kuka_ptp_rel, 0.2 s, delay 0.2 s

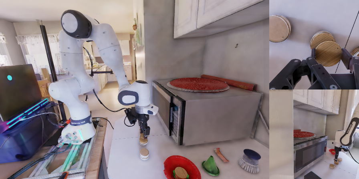R joints -35 10 22 -156 -14 166 -12, 393 -67 56, 1 1 -100, -25 97 0, 50. Camera 320 -645 523, 5 96 -28, 100 -6 -5

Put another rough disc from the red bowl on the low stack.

PTP_REL {A1 0.04, A2 0.03, A3 -0.04, A4 0.08, A5 0.09, A6 -0.03, A7 -0.10}
GRIP(35.0)
